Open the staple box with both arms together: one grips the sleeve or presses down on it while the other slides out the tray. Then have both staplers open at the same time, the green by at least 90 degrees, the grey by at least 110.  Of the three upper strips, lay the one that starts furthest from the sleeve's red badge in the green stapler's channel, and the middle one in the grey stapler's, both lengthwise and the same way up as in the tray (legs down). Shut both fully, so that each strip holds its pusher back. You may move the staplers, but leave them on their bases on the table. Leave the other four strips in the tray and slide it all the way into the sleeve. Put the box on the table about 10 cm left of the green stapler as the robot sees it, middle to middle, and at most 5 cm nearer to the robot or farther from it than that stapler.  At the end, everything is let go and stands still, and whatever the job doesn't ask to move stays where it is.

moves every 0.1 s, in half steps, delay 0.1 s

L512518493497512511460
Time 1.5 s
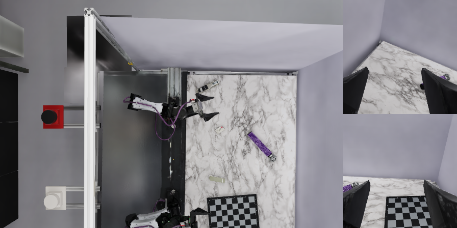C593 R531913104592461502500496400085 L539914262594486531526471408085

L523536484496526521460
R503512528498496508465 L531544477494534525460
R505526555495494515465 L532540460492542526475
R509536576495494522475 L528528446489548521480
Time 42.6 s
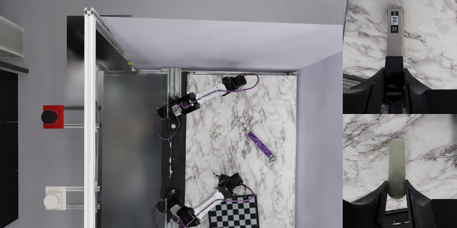C593 R555973150525597493474500403028 L554975286512599504545498411028

R474526504502492515490 L486478480489490532490
R482526501502494511490 L486482480490492527490
R484526500499494510490 L477488481493492520490
R484526500499494510490 L470496481494492517490
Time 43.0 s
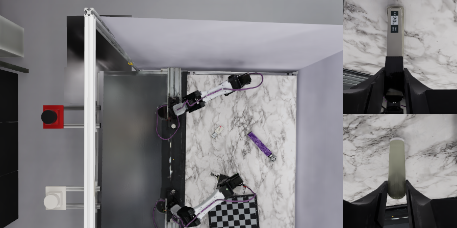C593 R553973150521598494476500403028 L557974286503600500546498411028

R487524501501494509490 L468502482496492516490
R487524501501494509490 L468508482496492516490
R487524501501494509490 L468508482496492516490
R488520500500496507490 L468508482496492516490
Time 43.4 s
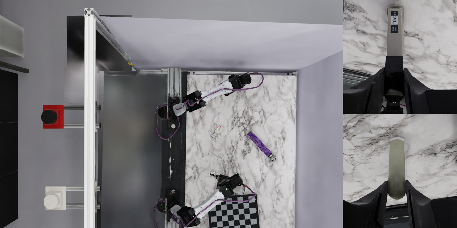C593 R553974150519598495477499403028 L557974286503600500546499411028

R494514501 L468508482496492516490
R498506501 L468508482496492516490
L469506484495494515490
L473504486497496514490
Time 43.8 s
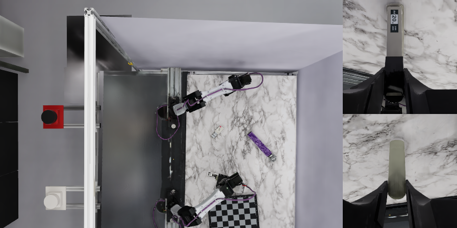C593 R551977150517598495478498402028 L556975285502600500548499412028

L478500490497498511490
L483498491498500508490
L489498497
L496498500
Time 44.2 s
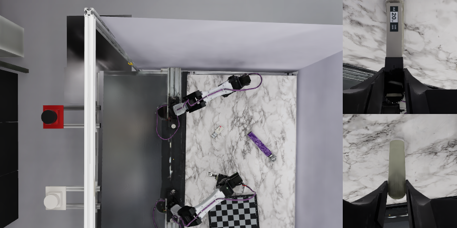C593 R551977150517598495478498402028 L553975284497600498550500413028

L502498503
L505498504
L506498506
L508498505
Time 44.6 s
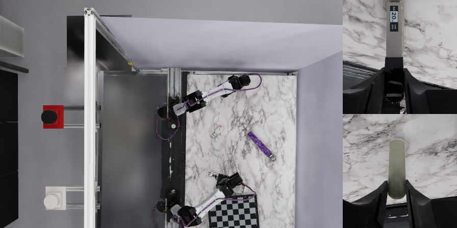C593 R552977150517598495478499402028 L552975283495600497550500413028

L508498505
L508498505
L506498506
L506498506
L506498506
L506498506
L506498506
L508498505
L507498503
L507498503
L507498503
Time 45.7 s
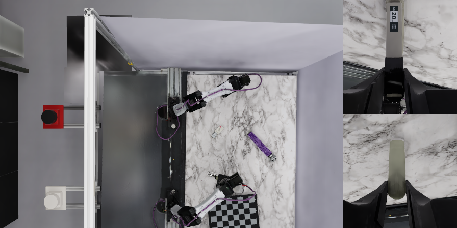C593 R552977150517598495478499402028 L552975283495600497549500413028

L507498503
L505498501
L504498500
L504498500
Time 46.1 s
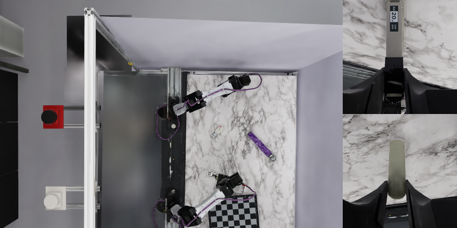C593 R552977150517598495478499402028 L552975284495600498549501413028

hold
R500500500500500500540 L502498499499498498540
R500498500500500500540 L502498499499498498540
R500500500500500500534 L501500497499498498533
hold
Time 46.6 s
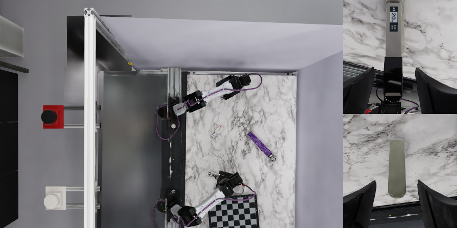C593 R552977150517598495478499402066 L553975284495600498549501413066

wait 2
L498500497
L496500498
L496500498
R502500499495500484500 L493500497506500487500
R502498499492500467500 L492500498516500472500
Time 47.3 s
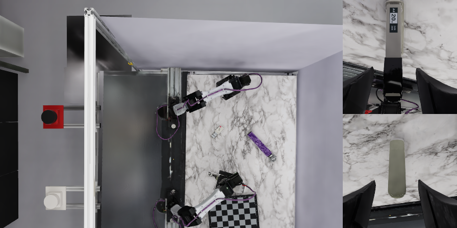C593 R552977150517598495478498402068 L553975284496600499549501413067

R503496498490500452500 L495496499522500459500
R511484507490500441500 L510482505529500448500
R526478512491500435500 L529480510532500441500
R532480511492502432500 L533488513533498443500
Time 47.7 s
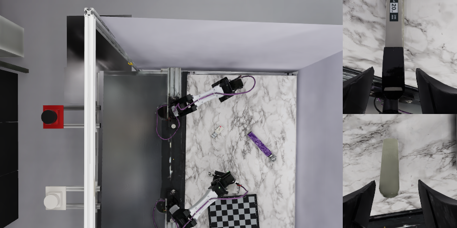C593 R548978148532594490480496402068 L548975282512599506549499413067

R533486508489504432500 L532494514533498445500
R532484507489506432500 L534492517533498445500
R535478507491506431500 L535488519533498443500
R535474507493506430500 L536482521534496440500
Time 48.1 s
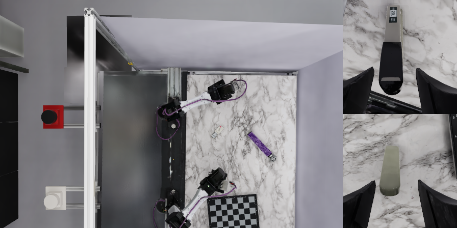C593 R548979148556581485481495402068 L548975281534592518548499412067

R535472507497506444481 L537480520534496440500
R533470508500506461481 L537476520534496440500
R531470509502506473486 L540474520535496437500
R524478504503506482500 L537472520535496437500
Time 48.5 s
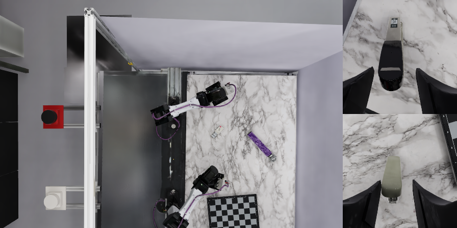C593 R550978149572568482480496402049 L548976281555578529547500412067

R516482504501504486500 L537468520535496437500
R512486504500502488500 L537462520535496437500
R509488504501502490500 L536458521533496438500
R504492502 L533456520534496440500
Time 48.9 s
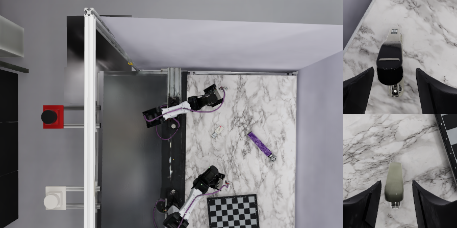C593 R552976149575563481478498403049 L548978281573557539548499412067

L532452518528496453481
L531452516522498466481
L528450516515498475486
R497504499 L520462514512498481500
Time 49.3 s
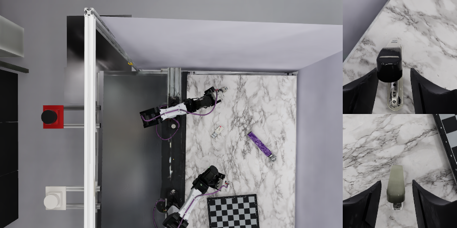C593 R553975149577562482477499403049 L550976282579543543548499412049

R498504501 L513474511509498488500
L509480511508498490500
L508484509508498493500
L506490506504498495500
